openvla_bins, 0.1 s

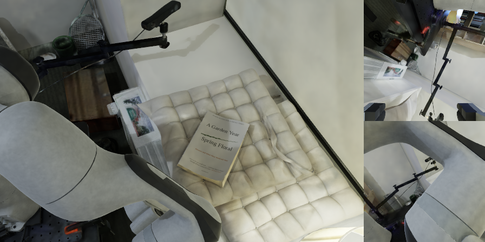R -96 185 784, -44 -53 72, -50 -52 -69, 74. Camera 938, 0 -52 -85

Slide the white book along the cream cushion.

130 120 123 123 135 108 255
